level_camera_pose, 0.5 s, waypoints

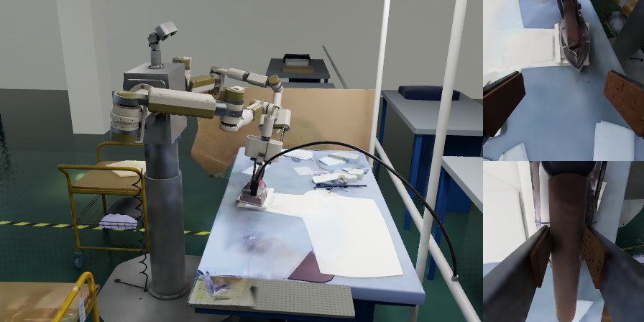R 72 750 1872, -16 99 3, -97 -17 19, 30. L 146 673 2111, -13 71 -69, -96 7 26, 83. Camera 869, 0 34 94, 100 0 0
R518688718484599503403483519030 L536668778487571431404507526083

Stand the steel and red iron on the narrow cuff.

R518689718483599503403483519000 L535669777486571431404507527084
